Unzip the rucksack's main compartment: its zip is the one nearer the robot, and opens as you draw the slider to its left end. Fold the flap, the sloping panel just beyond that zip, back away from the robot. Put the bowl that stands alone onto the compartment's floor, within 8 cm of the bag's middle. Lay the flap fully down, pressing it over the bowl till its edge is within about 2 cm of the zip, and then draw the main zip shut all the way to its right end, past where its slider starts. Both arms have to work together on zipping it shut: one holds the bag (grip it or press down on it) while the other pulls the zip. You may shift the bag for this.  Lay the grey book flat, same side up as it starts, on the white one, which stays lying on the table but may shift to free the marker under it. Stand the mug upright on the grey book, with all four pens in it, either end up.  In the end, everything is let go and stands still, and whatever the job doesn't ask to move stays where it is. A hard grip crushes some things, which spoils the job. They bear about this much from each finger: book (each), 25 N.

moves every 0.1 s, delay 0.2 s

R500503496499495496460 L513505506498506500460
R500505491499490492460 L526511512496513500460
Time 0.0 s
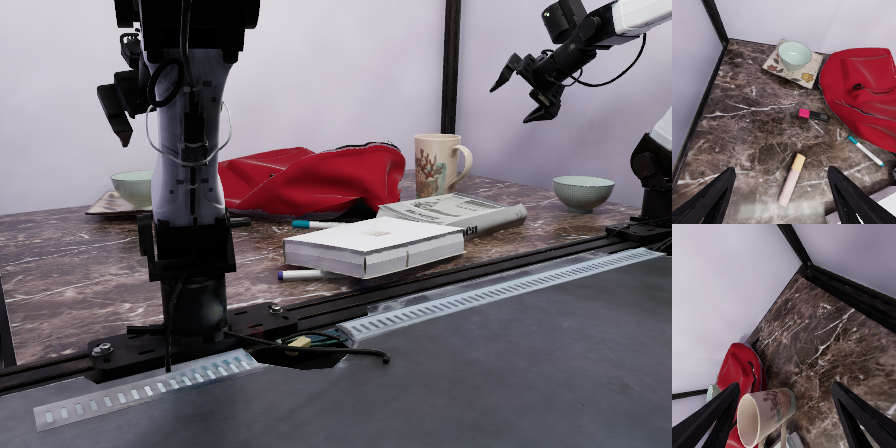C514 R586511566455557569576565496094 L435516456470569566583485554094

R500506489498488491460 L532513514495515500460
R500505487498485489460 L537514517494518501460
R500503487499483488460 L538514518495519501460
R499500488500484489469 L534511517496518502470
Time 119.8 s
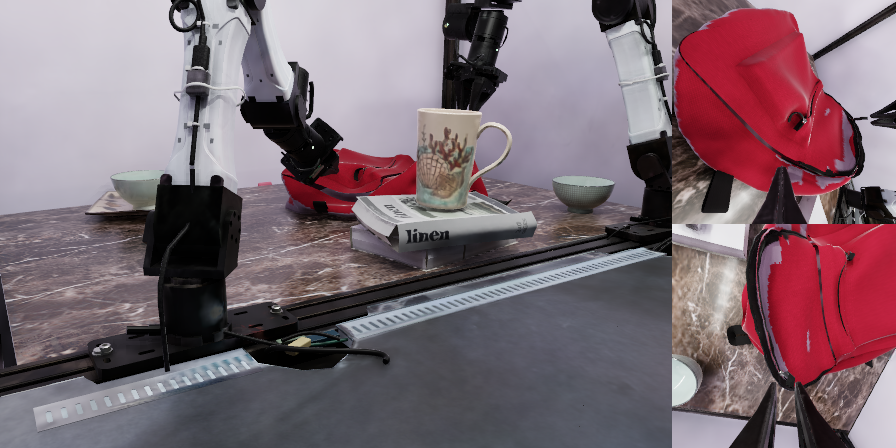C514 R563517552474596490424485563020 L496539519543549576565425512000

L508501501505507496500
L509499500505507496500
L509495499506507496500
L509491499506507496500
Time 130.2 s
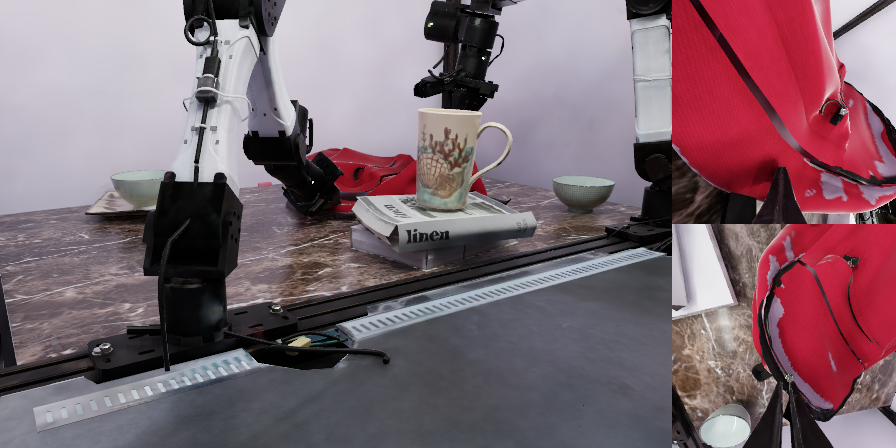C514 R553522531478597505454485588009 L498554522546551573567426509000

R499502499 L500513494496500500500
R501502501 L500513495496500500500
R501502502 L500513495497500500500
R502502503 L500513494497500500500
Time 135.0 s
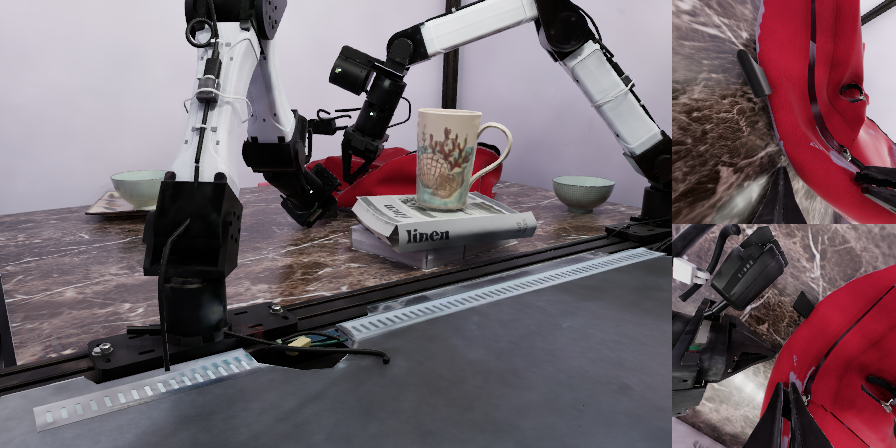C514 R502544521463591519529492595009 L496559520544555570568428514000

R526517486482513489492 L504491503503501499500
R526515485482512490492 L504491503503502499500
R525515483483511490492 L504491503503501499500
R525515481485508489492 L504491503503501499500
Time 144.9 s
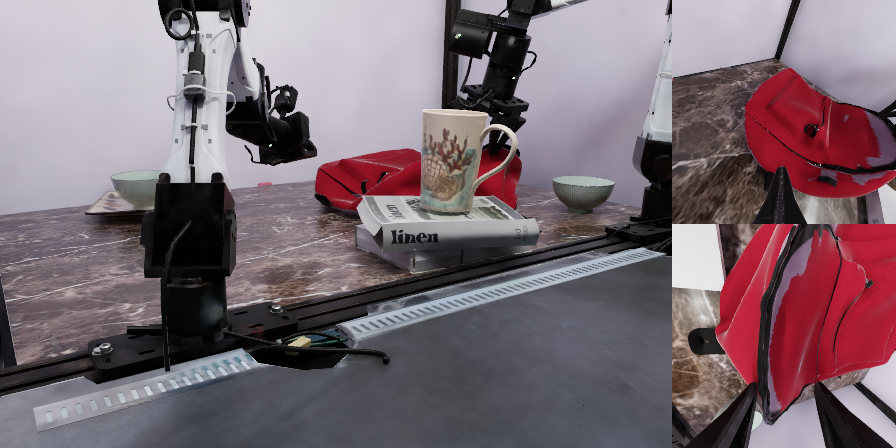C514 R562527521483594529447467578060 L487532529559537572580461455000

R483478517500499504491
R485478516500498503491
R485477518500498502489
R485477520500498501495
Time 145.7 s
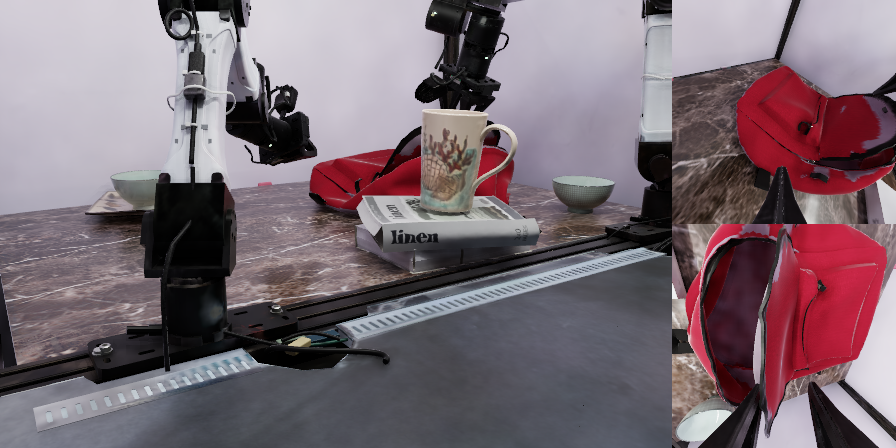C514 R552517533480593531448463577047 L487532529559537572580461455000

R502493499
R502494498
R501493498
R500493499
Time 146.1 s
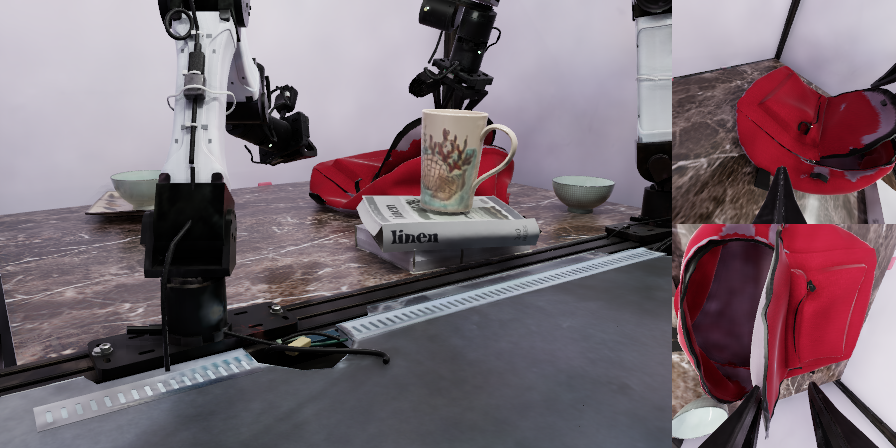C514 R551516535480593531447464577047 L487532529559537572580461455000

R500494499
R500496500
hold
hold
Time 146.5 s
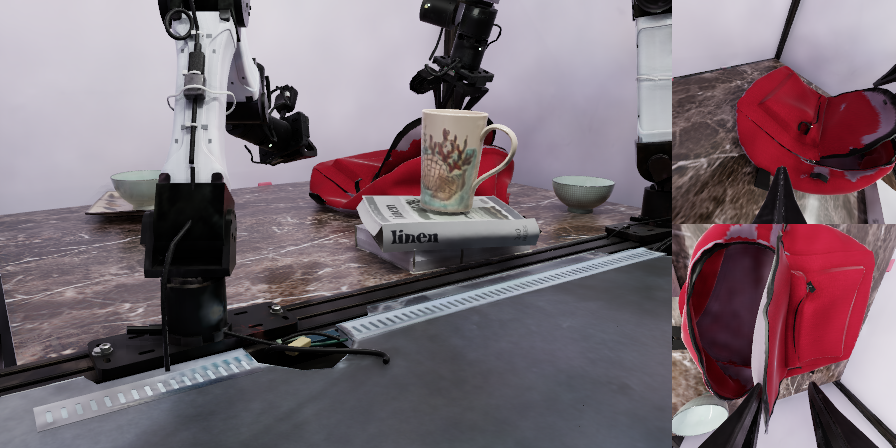C514 R551515535480593530447464577047 L487532529559537572580461455000

hold
R499498500
hold
hold
hold
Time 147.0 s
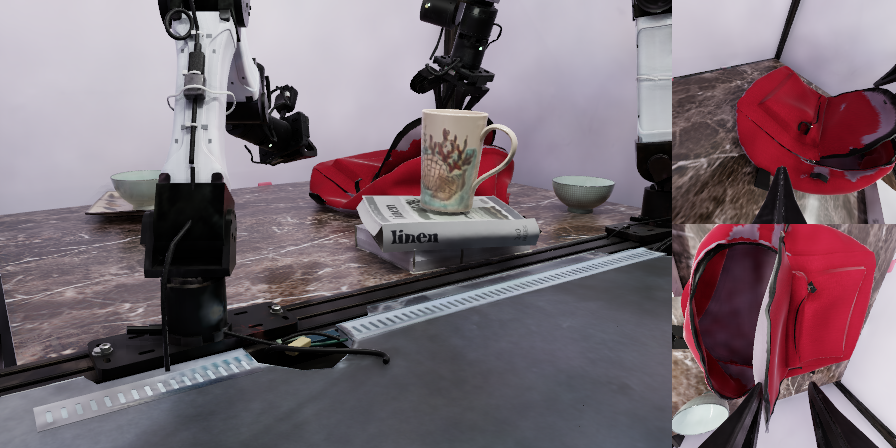C514 R551515535480593529447464577047 L487532529559537572580461455000

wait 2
R499501501500500500494
R499503502500500500494
R498505503500500500488
R497506503500500500488
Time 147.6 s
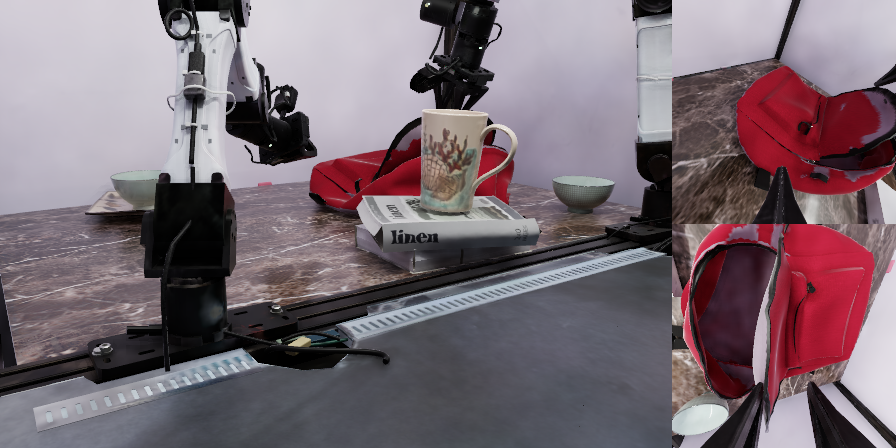C514 R551515535480593529447464577040 L487532529559537572580461455000

R497506503500500500488
R497506503500500500488
R497506503500500500488
R497506503500500500488
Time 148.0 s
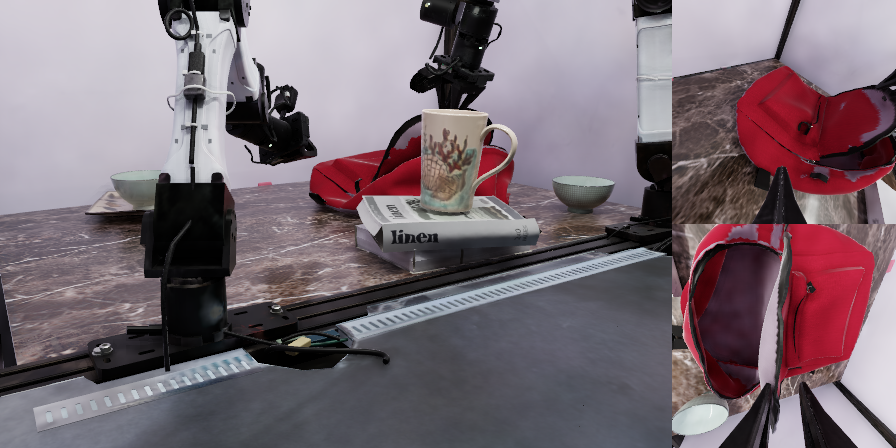C514 R551515535480593529447464577025 L487532529559537572580461455000

R497506502500500500489
R498505501500500500491
R499504499500500500492
R503506497499499498493
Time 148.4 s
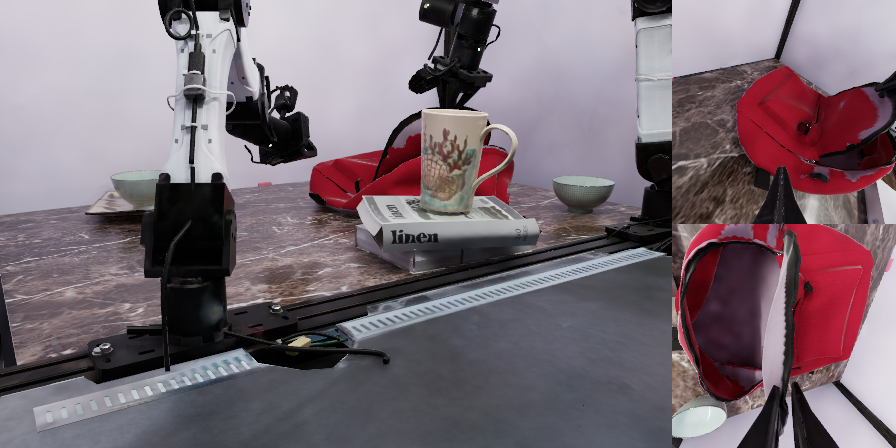C514 R550515537478593530448462577012 L487532529559537572580461455000

R503505496499499498495
R503504496499499498495
R503495497499499498504
R503487497
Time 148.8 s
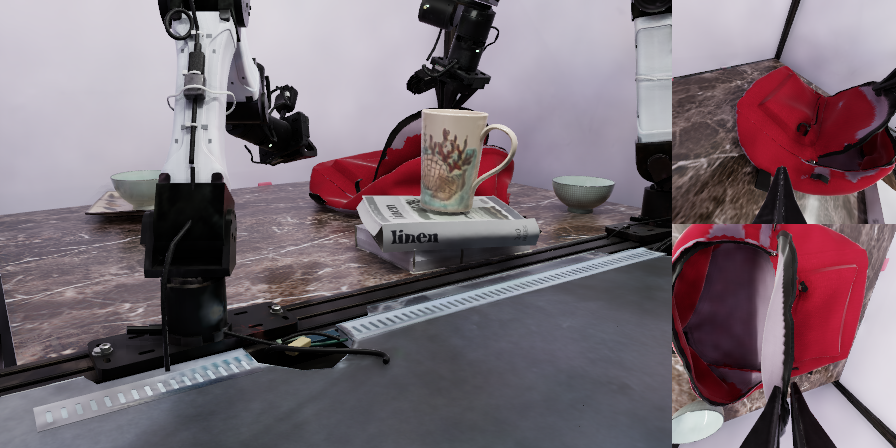C514 R549516537478593531449462577012 L487532529559537572580461455000

R502480498
R501473499
R502468500
R502465501
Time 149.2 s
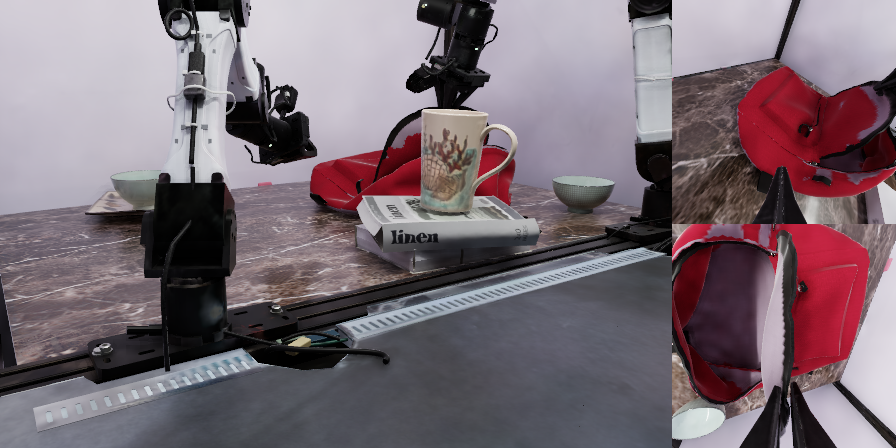C514 R549514536480594528447465578012 L487532529559537572580461455000

R501471502
R501478502
R501485502
R501487502
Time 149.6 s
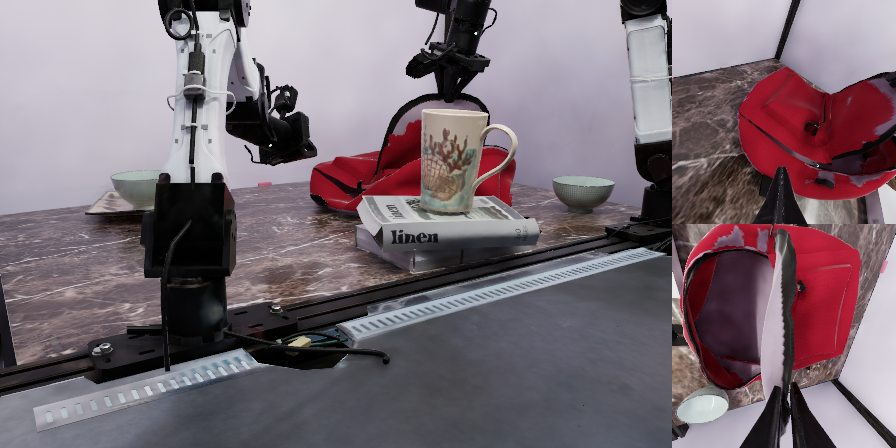C514 R549508536481594528447466578011 L487532529559537572580461455000

R501487502
R501487502
R501488502
R500491502
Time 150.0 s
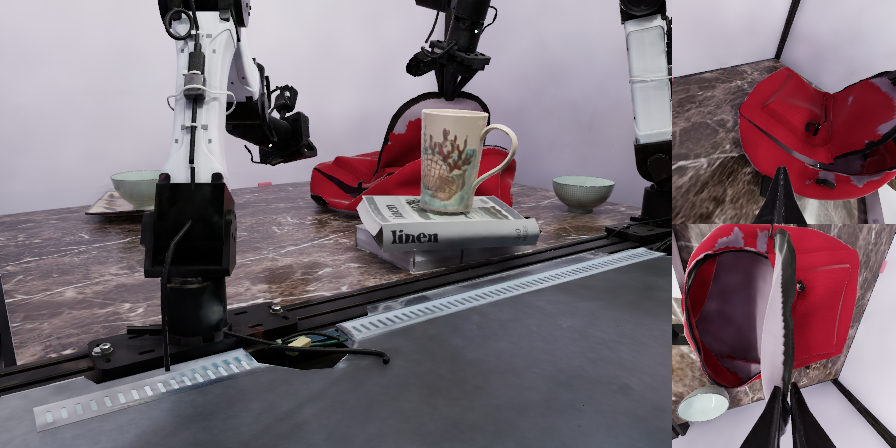C514 R550507536480594528446466577011 L487532529559537572580461455000

R500494503
R499496503
R499496503
R499496503
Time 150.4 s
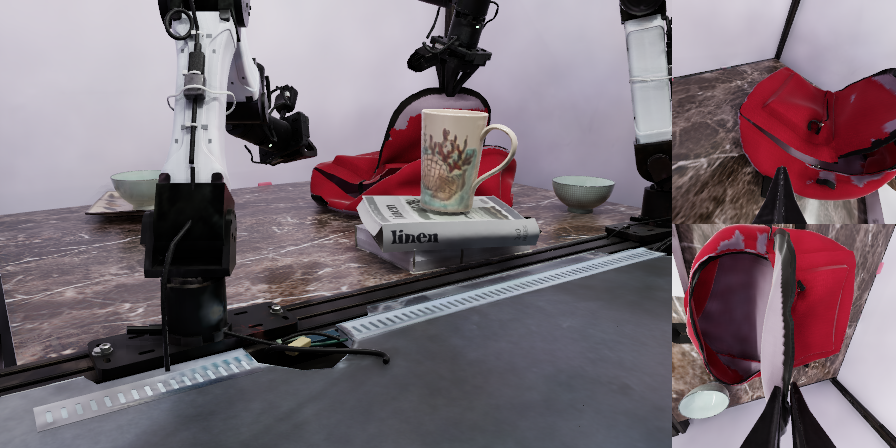C514 R550506536480594528446465577011 L487532529559537572580461455000

R499497502
R499497502
R499498502
R499498502
R499498501
R499498501
R500498501
R500498501
R500498501
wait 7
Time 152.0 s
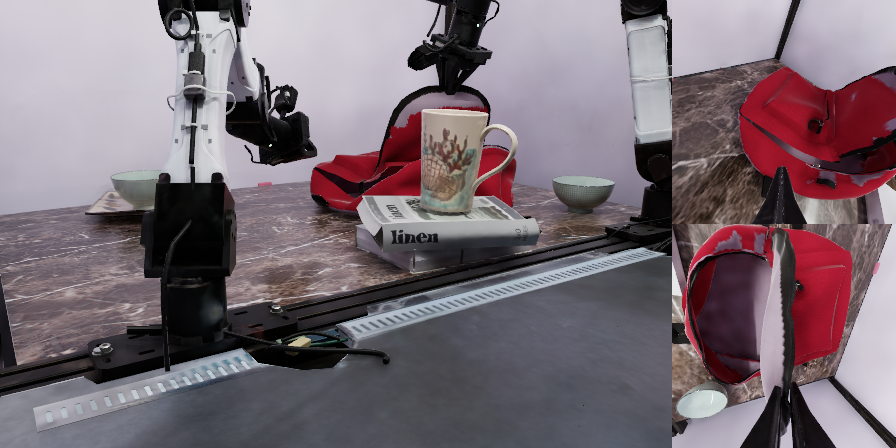C514 R550505537480594529446465577011 L487532529559537572580461455000

hold
R498496500
R498492501
R498492501500500500530
R499495501499500499530
R501503498498500497521
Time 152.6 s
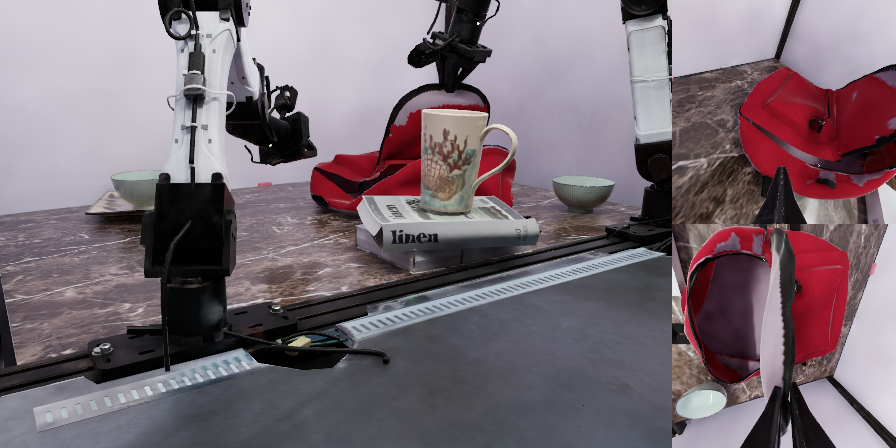C514 R549502537477592531448462576019 L487532529559537572580461455000

R503509496496500496500
R503510495496500495500
R503511496496500495500
R495509506498498497506
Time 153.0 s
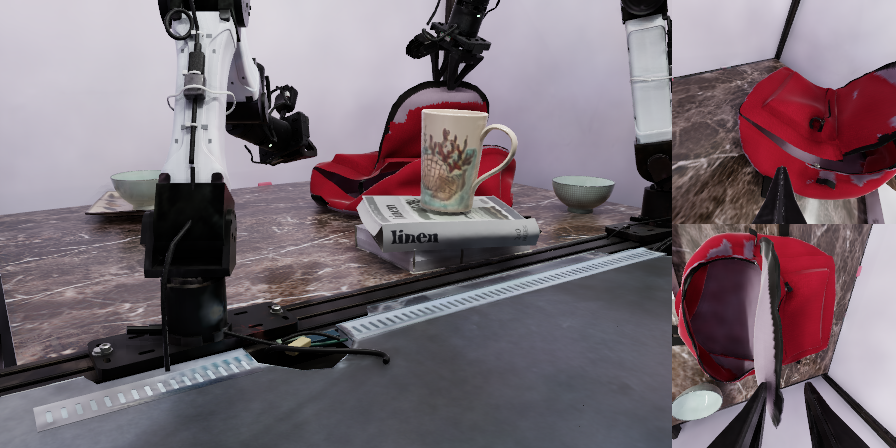C514 R548500538476592532448460576040 L487532529559537572580461455000

R486508517501497499506
R478505527503496501505
R473503533505495503500
R470499536507496505500
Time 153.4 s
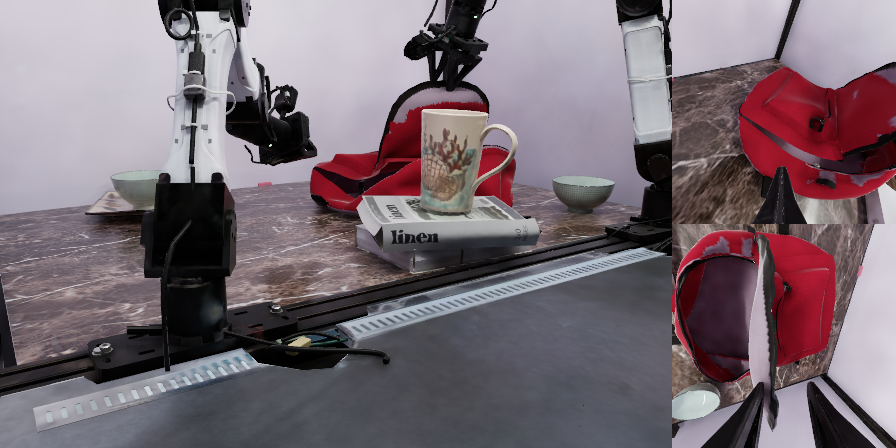C514 R546501542476591533447459574046 L487532529559537572580461455000

R468498536508497507500
R469500534508498506500
R470503533507498506500
R472505533507499505500
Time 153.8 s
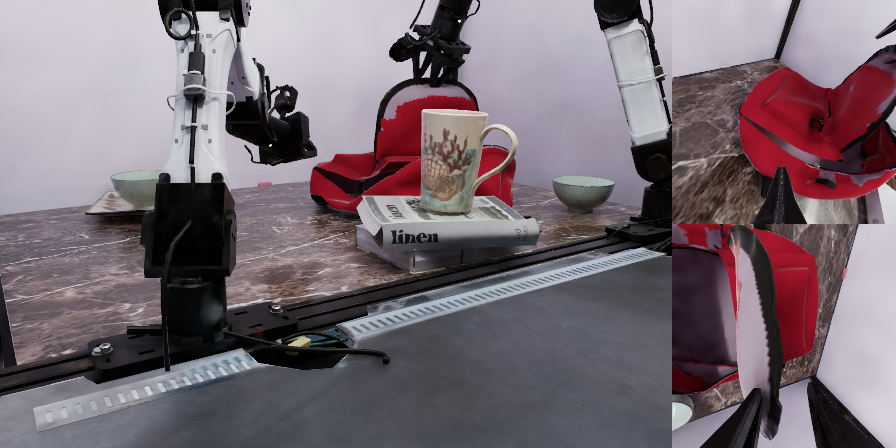C514 R539501551472588537447453571046 L487532529559537572580461455000

R473507533506499505500
R484490519505499504500
R494473506504499503500
R512470491502506504500
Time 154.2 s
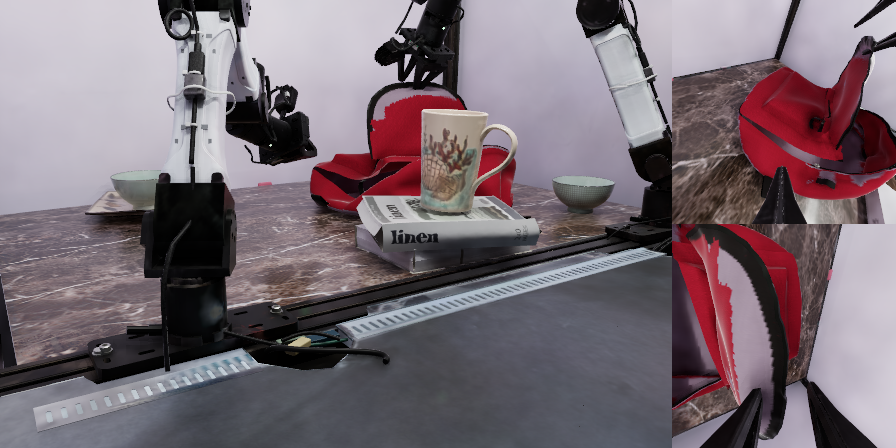C514 R533502559469585541449448568046 L487532529559537572580461455000

R528479480499512503500
R533497477496514501500
R537500472496517503500
R536499472497520506500
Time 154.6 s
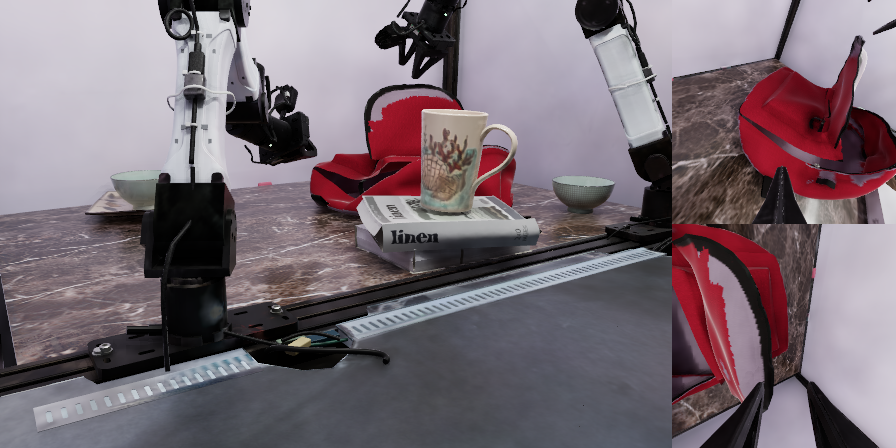C514 R537495557468583545455445571046 L487532529559537572580461455000

R533501475497520506500
R531500477499521509500
R531501477499523509500
R529505479499521508500
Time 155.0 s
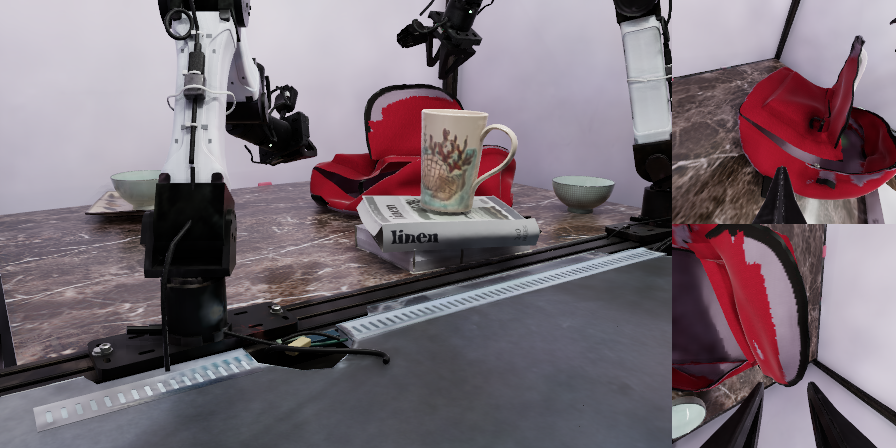C514 R549494549473584547469446578046 L487532529559537572580461455000

R529503479499523509500
R533507478498524509500
R529509481498522508500
R532511479498523508494
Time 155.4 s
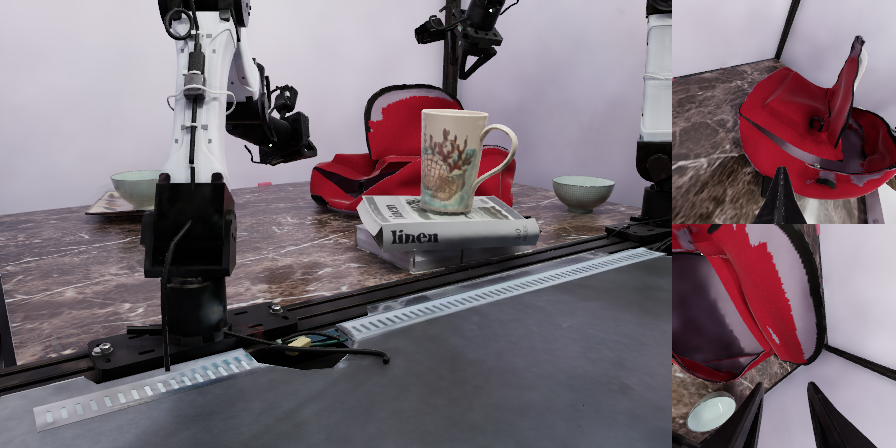C514 R560496541478583551491446584046 L487532529559537572580461455000

R534513479498525507494
R530514481498521505500
R532516480498523505500
R534519480498525506500
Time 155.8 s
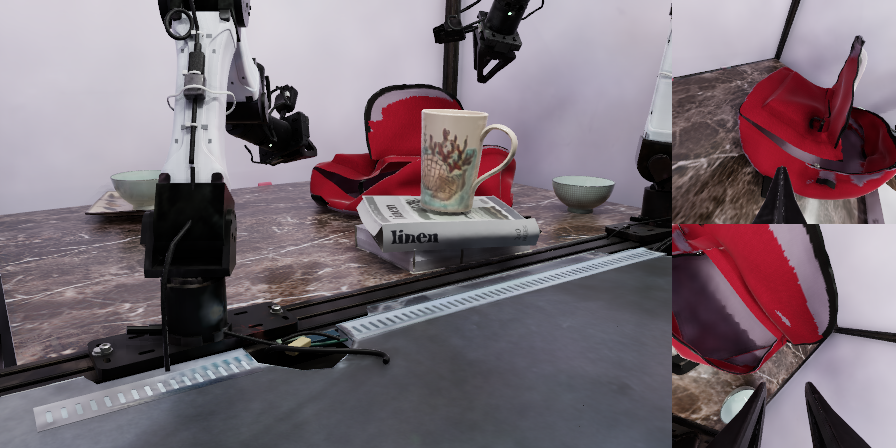C514 R568498535482583553511448585041 L487532529559537572580461455000

R530519483498521504500
R533521482498523505500
R534522482498525505500
R529521484498521503500
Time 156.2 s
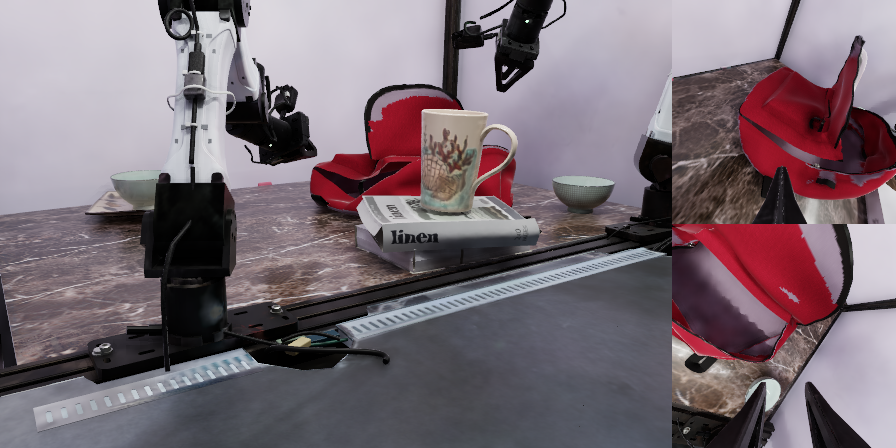C514 R575501530486583554528451583041 L487532529559537572580461455000

R531522484498523504500
R532524484499526505500
R529523486499521503500
R531524484499523503500
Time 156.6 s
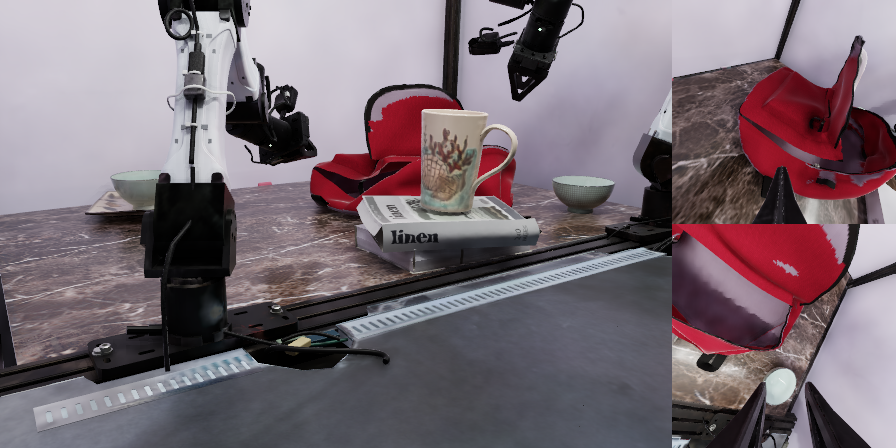C514 R582507525492584553546456577041 L487532529559537572580461455000

R532526485499525504500
R529525487499521502500
R529530488499522502500
R527532489500522503500
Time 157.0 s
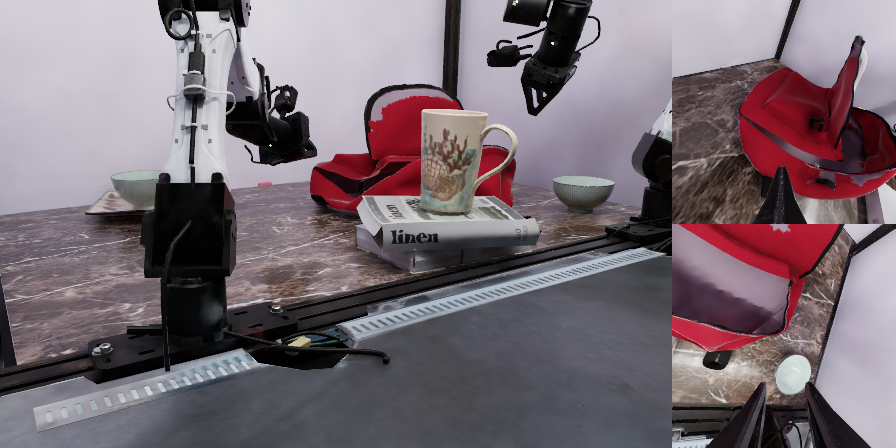C514 R590514520498586552564461566041 L487532529559537572580461455000

R525535489500521502500
R521533492500519503500
R515528495500516504500
R511525496500513503500
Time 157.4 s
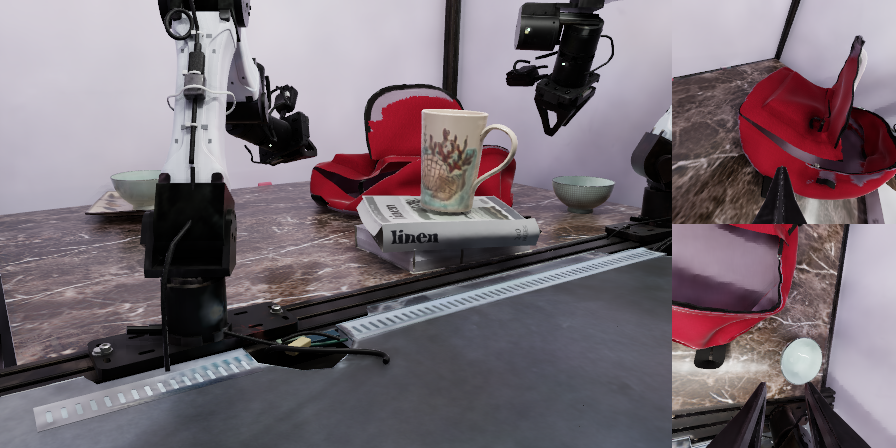C514 R597523517505586550576464555041 L487532529559537572580461455000

R508522496500511503500
R506520496500509502500
R506519496500507501500
R506517496499506501500
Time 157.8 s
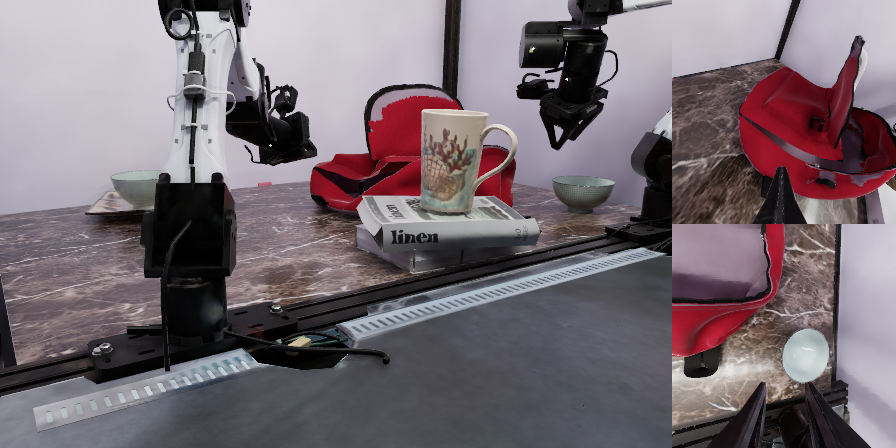C514 R599528516508587550582466547041 L487532529559537572580461455000

R506516496499505501500
R506516495499505501500
R507516495499505500500
R506513496499504499500
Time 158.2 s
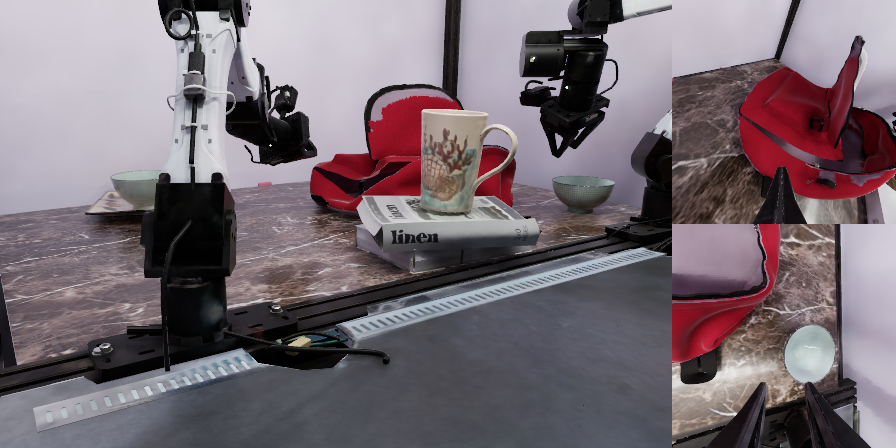C514 R599530516508587549584468543041 L487532529559537572580461455000

R505510496
R504509497
R505508497
R505508497
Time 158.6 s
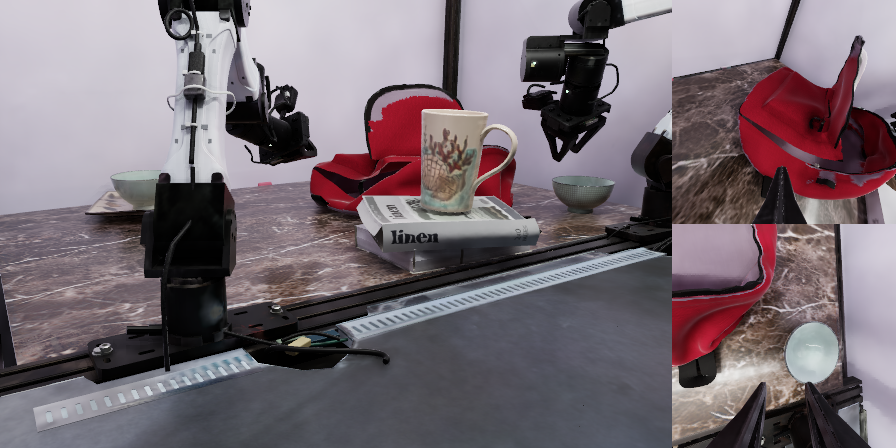C514 R599531516508587549586469541041 L487532529559537572580461455000

R506508496
R505507497
R503505498
R502503499
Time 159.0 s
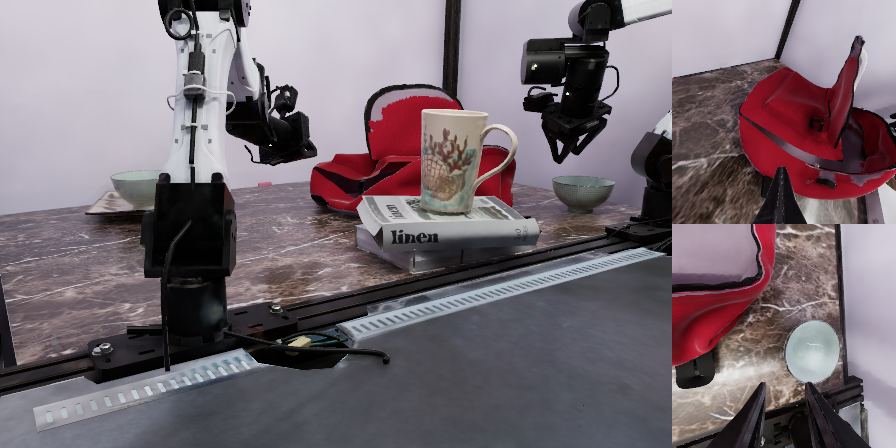C514 R600533515509587548586468541041 L487532529559537572580461455000

hold
hold
hold
hold
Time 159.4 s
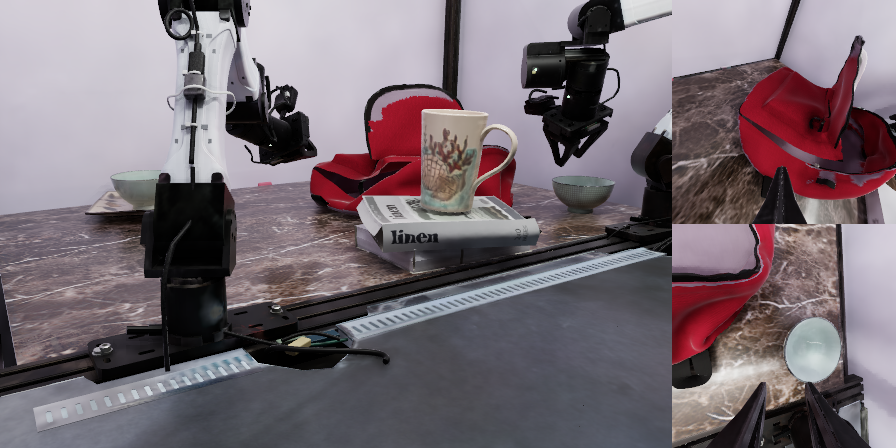C514 R601534515510587548586468541041 L487532529559537572580461455000

hold
R502512508499503501500
R503522515499506502500
R502522516499506502500
R498520517500502503500
R493517515501498503500
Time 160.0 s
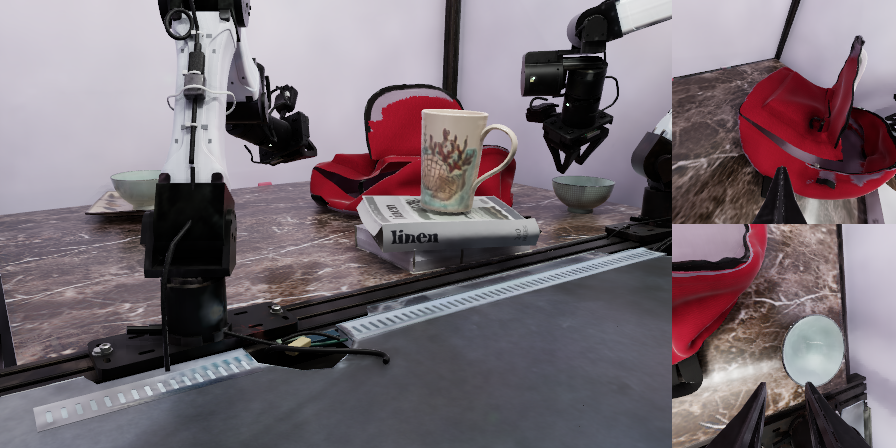C514 R603539517514588546588467535041 L487532529559537572580461455000

R494516513501497502500
R495513512501498502500
R494510511501498502500
R495510511
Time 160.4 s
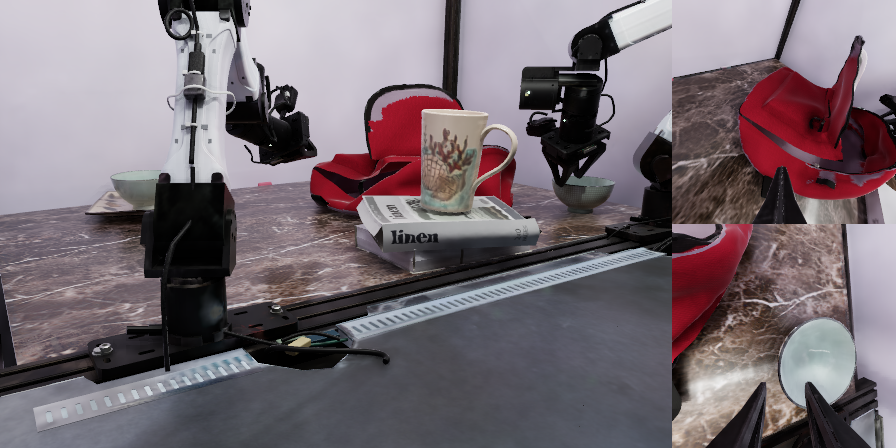C514 R603545520513588546588468535041 L487532529559537572580461455000

R496509510
R496508509
R496507509
R497506509
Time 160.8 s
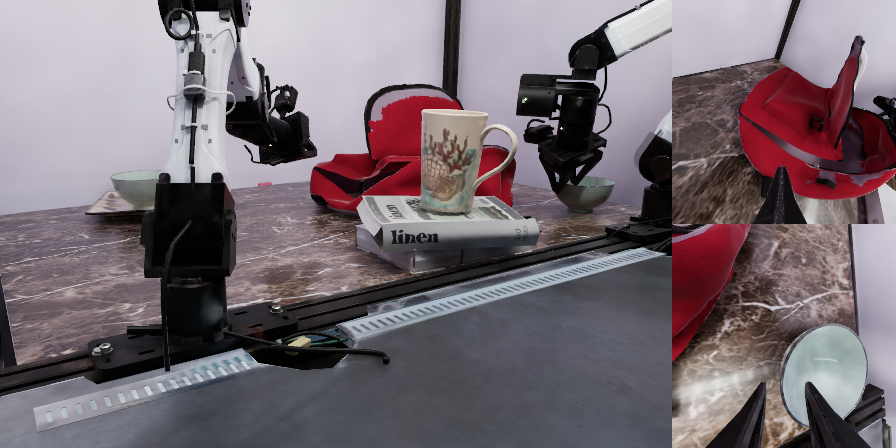C514 R603548522513588547588469535041 L487532529559537572580461455000

R497506508
R497504507
R497501505
R497500505
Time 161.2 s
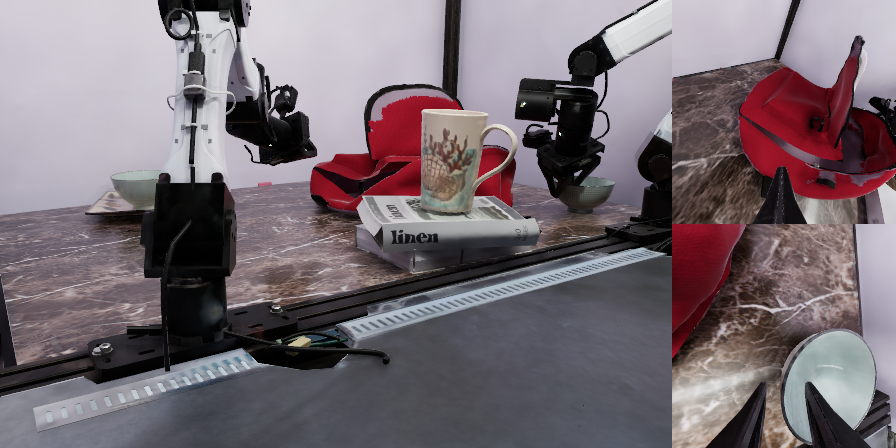C514 R603550523512588547588469535041 L487532529559537572580461455000

R498499504
R499499504
R499499503
R499499503
